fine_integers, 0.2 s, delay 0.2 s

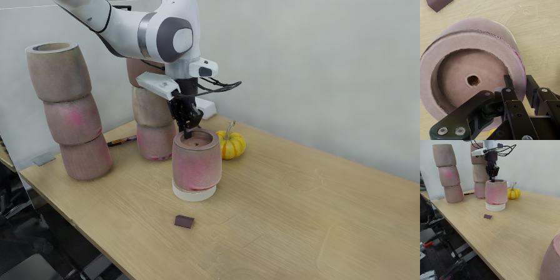R 574 84 169, -3 0 -100, 22 98 0, 20. Camera 76 -368 556, 69 50 -52, 59 -81 0
57407,8378,16875,-3368,-30946,-26,1997

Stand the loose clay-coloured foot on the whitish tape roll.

57957,9701,15391,-2762,-31247,24,13
